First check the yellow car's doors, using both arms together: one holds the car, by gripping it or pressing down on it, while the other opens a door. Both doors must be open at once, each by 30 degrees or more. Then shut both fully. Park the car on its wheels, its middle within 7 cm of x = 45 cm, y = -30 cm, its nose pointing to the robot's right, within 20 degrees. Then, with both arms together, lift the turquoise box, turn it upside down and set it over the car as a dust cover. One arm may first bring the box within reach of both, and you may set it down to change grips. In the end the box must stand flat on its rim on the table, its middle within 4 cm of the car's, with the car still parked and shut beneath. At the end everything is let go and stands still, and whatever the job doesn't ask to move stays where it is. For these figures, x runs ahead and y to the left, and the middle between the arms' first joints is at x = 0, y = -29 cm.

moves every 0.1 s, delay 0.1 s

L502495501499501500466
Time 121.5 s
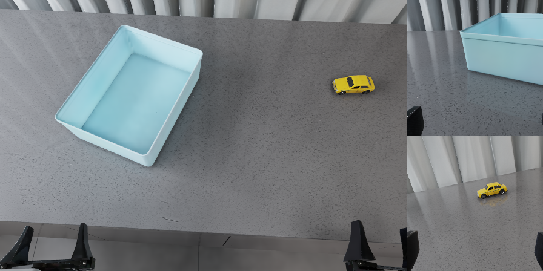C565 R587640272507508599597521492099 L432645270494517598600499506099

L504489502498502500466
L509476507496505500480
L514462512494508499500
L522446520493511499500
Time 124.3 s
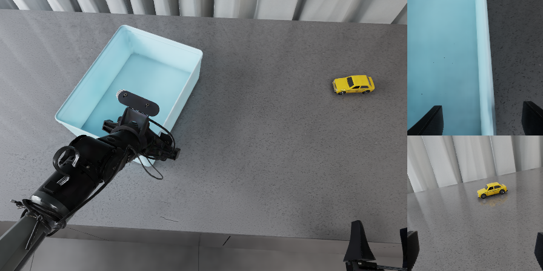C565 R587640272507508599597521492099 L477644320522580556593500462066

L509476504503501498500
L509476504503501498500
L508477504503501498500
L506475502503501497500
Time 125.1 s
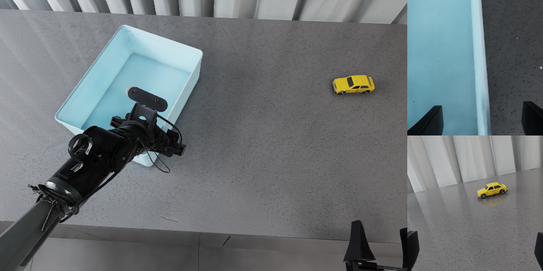C565 R587640272507508599597521492099 L479647322522582553592501461066

L503470499505500497500
L503474498505500497500
L502480498503500498500
L502489498
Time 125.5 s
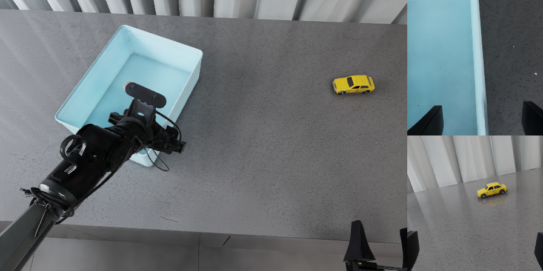C565 R587640272507508599597521492099 L479641322523580556592500461066

L501496499
hold
hold
hold
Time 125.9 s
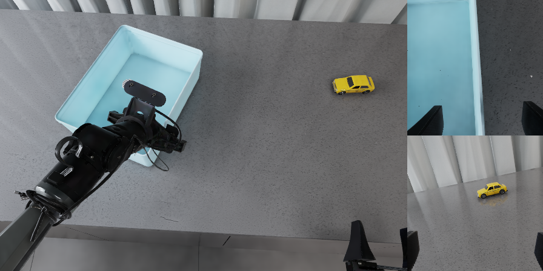C565 R587640272507508599597521492099 L480639322524579556592500461066

hold
L500504502
L500507503
L502513505
L502519507
L502520507
L502521506
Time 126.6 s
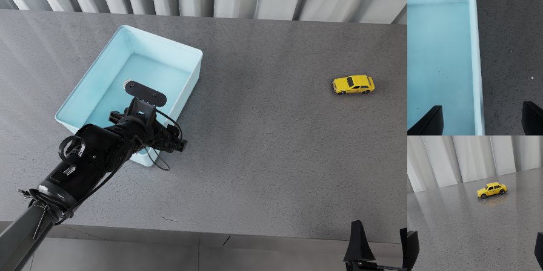C565 R587640272507508599597521492099 L480641323524579557592500461066

L502519506
L502517506
L502516505
L502515504
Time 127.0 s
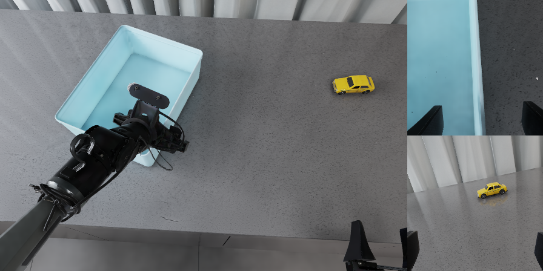C565 R587640272507508599597521492099 L481645324524579557592500461066

L502514504
L501515504
L501513503
L501510502500499500469
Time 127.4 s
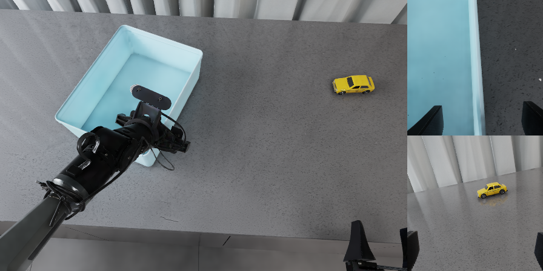C565 R587640272507508599597521492099 L481648325524579556592500461066

L500508502500499500469
L500507502500500500482
L499507501
L499507501
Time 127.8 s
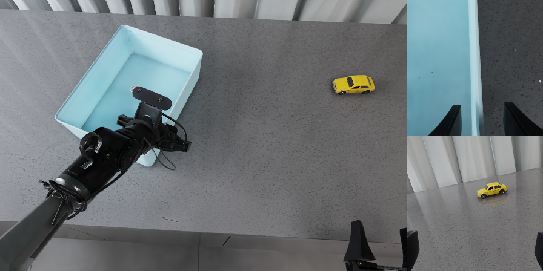C565 R587640272507508599597521492099 L482648325524579557593499462035

L499505501
L499503501
L499501501501500501465
L499500501500500501465
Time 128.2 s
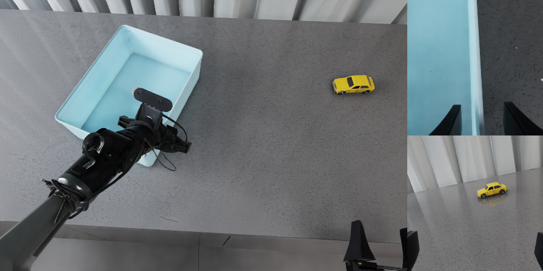C565 R587640272507508599597521492099 L482650326524579556592499462028

L499500500500500500480
L500500500500500500495
hold
hold
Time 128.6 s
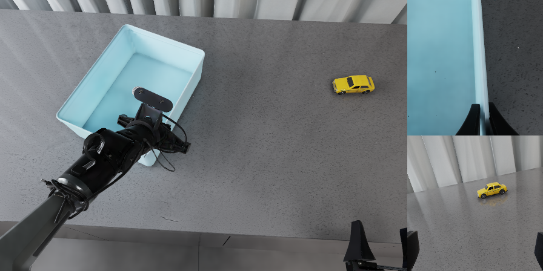C565 R587640272507508599597521492099 L481650326524579557592501460005

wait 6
L497500498
L493500498499500499496
L485500495499502499496
L478500493499504499496
L467501490499505500496
L459501488499506500496
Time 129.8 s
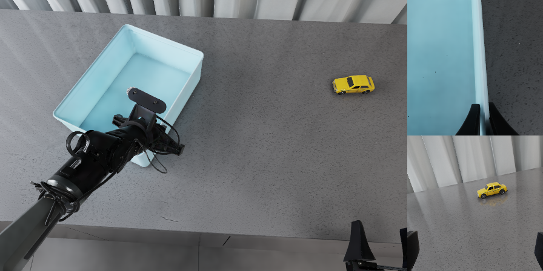C565 R587640272507508599597521492099 L478649325527578556590500456005

L454502487499506500496
L454503486498507499496
L469503487498505499496
L471504486497506498496
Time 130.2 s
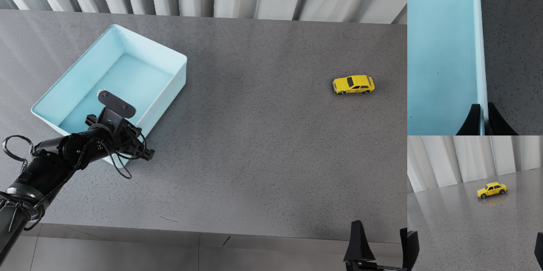C565 R587640272507508599597521492099 L465648323530577556587502451005

L468505484496507498496
L474505485496506497496
L477505485495505497496
L481506485495505496497
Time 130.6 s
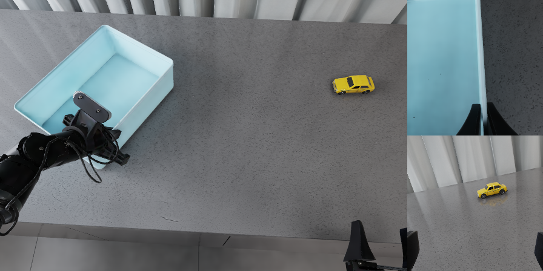C565 R587640272507508599597521492099 L453648321533577555583504445004

L482506484494506496497
L488506486494505495497
L492506486494504495497
L495505487494504494497
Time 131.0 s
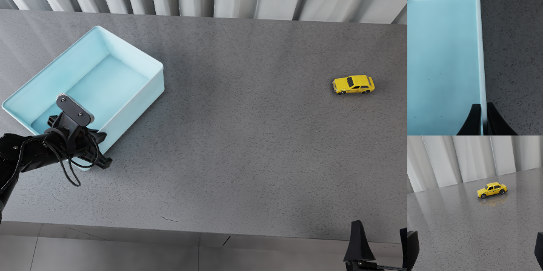C565 R587640272507508599597521492099 L445648319534577554581505442004

L496505488494504494497
L497505489494504494497
L499504489495503494497
L499505490495503494497
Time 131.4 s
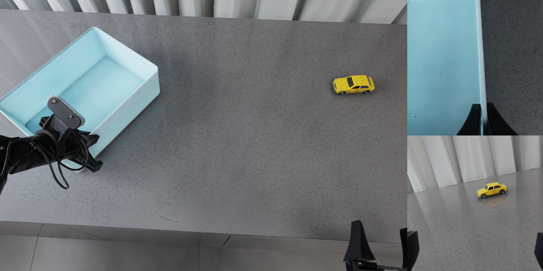C565 R587640272507508599597521492099 L441648318535577553580505440004

L499505490495503494497
L501505491495503493497
L504504492495503493497
L507504492495503493497
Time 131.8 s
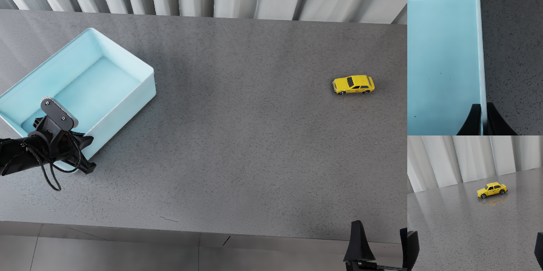C565 R587640272507508599597521492099 L438648317535577553579506439004

L509504493495502493497
L509504494495502493497
L509504494495502493497
L508504494495502494497
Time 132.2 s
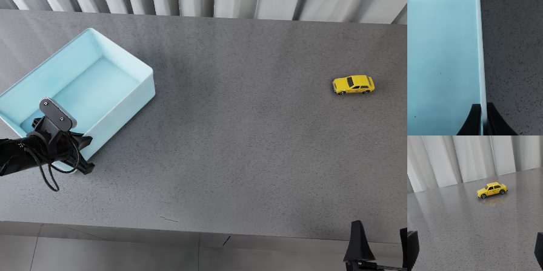C565 R587640272507508599597521492099 L438648317536577552579505439004

L508504494495502495497
L508504494496501496497
L508505495496501496497
L507505495496501497497
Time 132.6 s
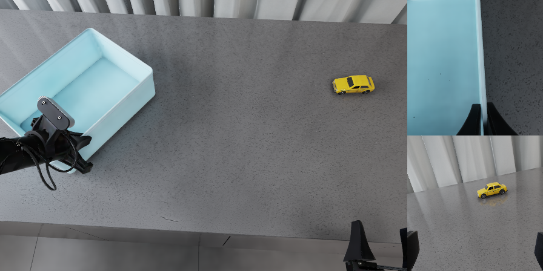C565 R587640272507508599597521492099 L438647317537577552579503438004

L506504495497501497497
L505504495497500498496
L504504496497501498496
L503503496
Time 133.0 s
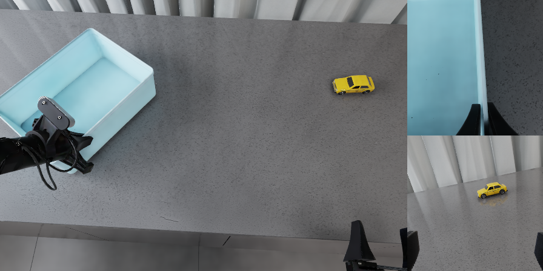C565 R587640272507508599597521492099 L438648317539577551579501438004

L503503497
L501502498
L500502498
L500502499
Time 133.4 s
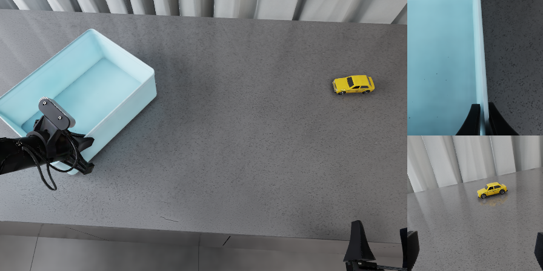C565 R587640272507508599597521492099 L439648316540577550579499438005

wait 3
R501495502499501502478 L500501499500500501515
R501491503497501503478 L500501499500500501515
R503479508493503507487 L498499502502500502529
R505466512492504510500 L494492509508501506519
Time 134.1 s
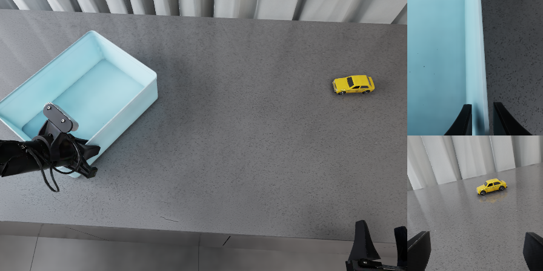C565 R587640272507512599597523490078 L441651313544579544579489440023

R506459519490506512500 L492489510509501507514
R507459523489507513500 L492489508508501506505
R506466522490507511500 L492488508507501505500
R506470525491508511500 L491484507507500505500
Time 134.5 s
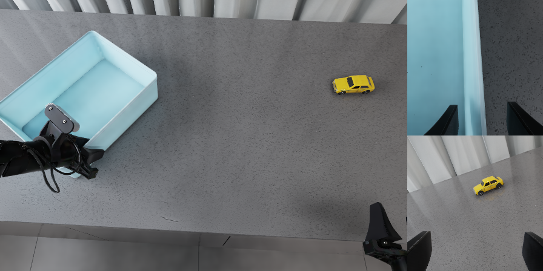C565 R588629278510525596593533482077 L442651313544579543578490439041

R506472529491509511500 L490479507508500506500
R506472529492509509500 L490477506508500506500
R508473533492511508500 L490472503508500505540
R510476536492511507500 L490468500507499505540
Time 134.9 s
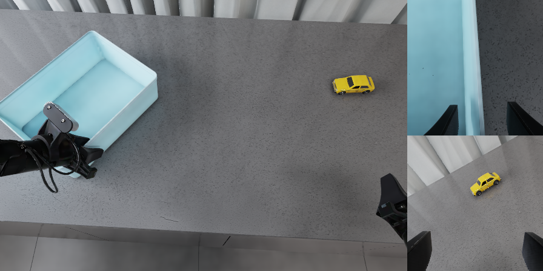C565 R590621287513537592585543471077 L442649313544579544578491438048

R510478536492511507500 L490467499507499505533
R509482537493511506500 L491467494508497505514
R510485538493512507500 L494468489509496504500
R510487539493513507500 L496469485509494504500
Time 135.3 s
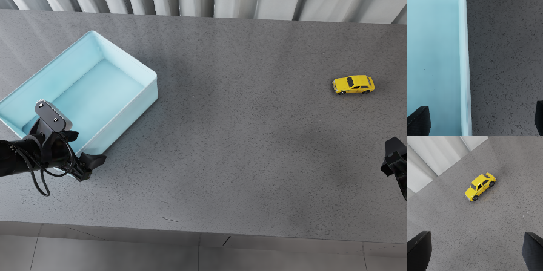C565 R591617301518549585576548456077 L442642310544578545578492438088

R509487525496509503500 L495478490508495504500
R509490525496510502500 L497482486508494503500
R510492528496511502500 L500483480509493503500
R511492535496513503500 L501481474510492503500
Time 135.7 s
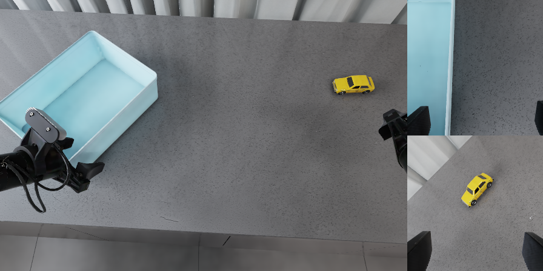C565 R593617312523558578567550444077 L444637302542577548581492441088

R510490524498510501500 L498483484509493503500
R510492523498510500500 L497487484510492503500
R511494526498511500500 L499490480510491502500
R512495531497513501500 L501491474511490502500
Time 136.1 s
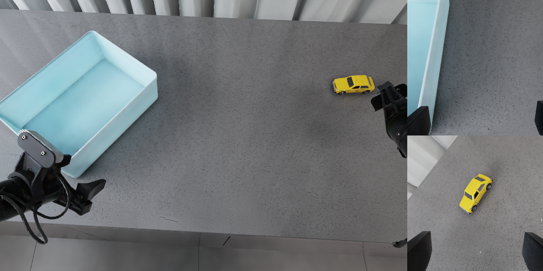C565 R593620323526563573558550436077 L446634294541574553584493445088

R511491521499511500500 L497490485510491502500
R511493519499512499500 L496492489510492502500
R511495520500513499500 L496494490510492502500
R513497525499515499500 L496496487510491502500
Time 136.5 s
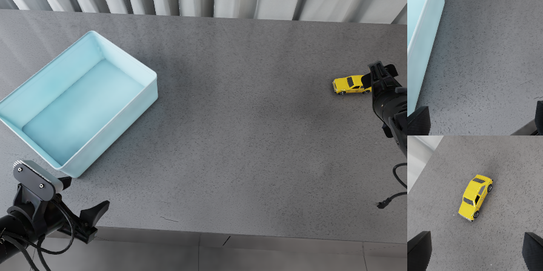C565 R594626335531569566548548427077 L449633283539571559587493451088

R513492516500512498500 L494495494509492502500
R513492514501512497500 L492494500509493503500
R513493515501513497500 L491494504508493503500
R514496519501515497500 L491495504508493503500
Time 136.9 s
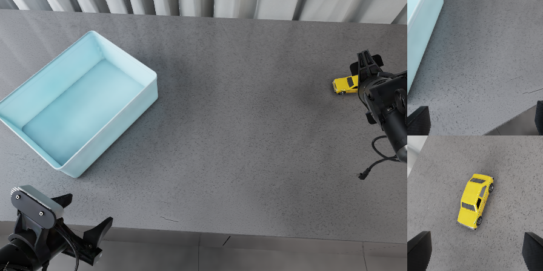C565 R594635346536573558536546419077 L452633275537567564589494455088

R514490511501513496500 L490494507508494503500
R514490508502513496500 L489493511507495504500
R515491509503514496500 L488492514507495504500
R515493511503516496500 L487491515507495504500
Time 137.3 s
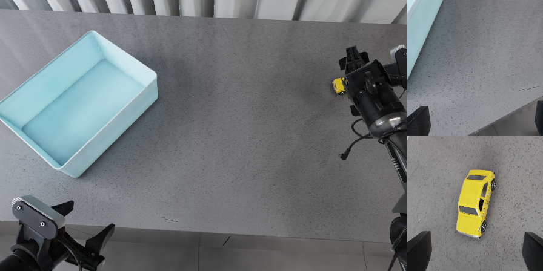C565 R594645355541576550525544414077 L453634272537566565590493456088

R515487506503513495500 L487491515507495504500
R515483502503512494500 L487491515507496504500
R515477500503511494500 L488492514506496504500
R515474499504511494500 L491493511505497504500
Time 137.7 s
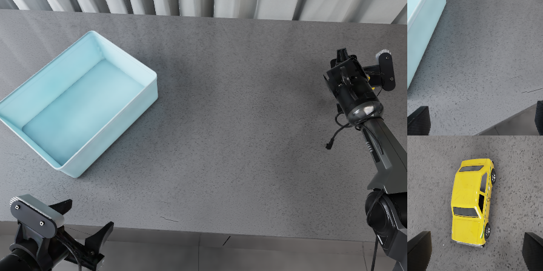C565 R594656361545578544515542411077 L452634274535565567590495457088

R515471497504510494500 L494494509504498502500
R515467495504509494500 L496496505
R516463494504508494500 L499498502
R516460493504507493500 L500498501
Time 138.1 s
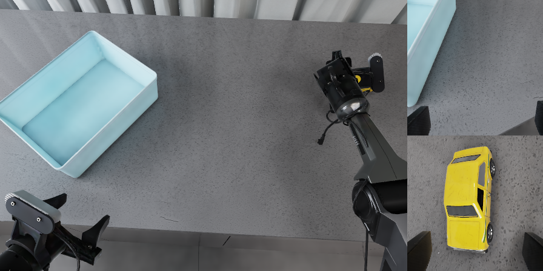C565 R594662363547578541510541409077 L450633276532564570591499459088

R516460492504507493500
R515461492504507493500
R515463492503507494500
R514465491503507494500
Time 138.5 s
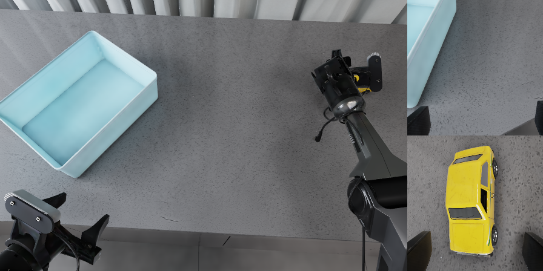C565 R595663365549577540507542410077 L450632276532564570591500459088

R514464490503506494500
R514464489502506494500
R513464488502505494500
R513464488502505494500
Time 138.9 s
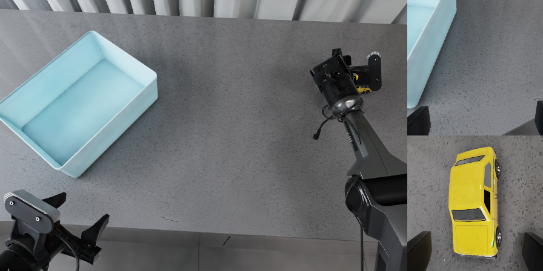C565 R595663366550577540506543410077 L450632276532563570591499459088

R513464488502504494500
R513464487502504494500
R512466489502504495500
R510469491503503496500
